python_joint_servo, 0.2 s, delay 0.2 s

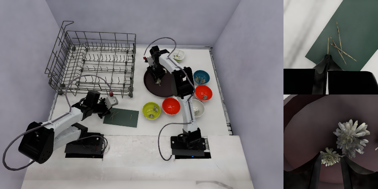R joints 22 139 118 -60 -1 -16, 432 -130 18, 11 8 -99, 61 -79 0, 37. L joints -23 56 16 -15 23 29, 170 173 21, 32 -58 -75, -86 -50 1, 0. Camera -199 -21 976, 47 0 -88, 4 -100 2
right.servo_j([0.389, 2.434, 2.054, -1.052, -0.026, -0.273])
right.gripper.move(0.037)
left.servo_j([-0.400, 0.980, 0.278, -0.260, 0.404, 0.506])
left.gripper.move(0.000)

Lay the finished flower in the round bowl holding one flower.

right.servo_j([0.389, 2.434, 2.042, -1.049, -0.027, -0.273])
right.gripper.move(0.017)
